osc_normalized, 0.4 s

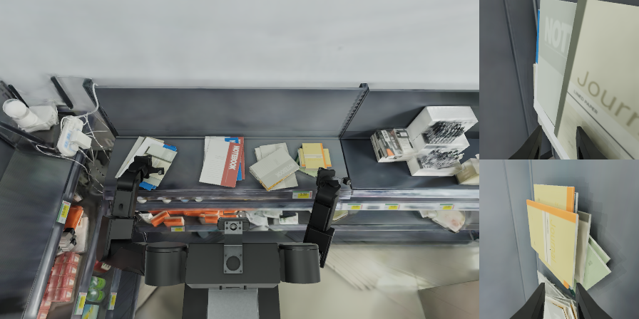R 454 -408 83, 83 1 -56, -56 0 -83, 26. L 518 394 76, 81 -14 -56, -55 11 -83, 29. Camera -149 4 1238, 50 -3 -87, -1 -100 3

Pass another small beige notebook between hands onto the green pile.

[0.000, 0.000, 0.000, 0.000, 0.000, 0.000, 0.48, -0.071, 0.023, -0.001, 0.000, 0.000, 0.000, 0.40]
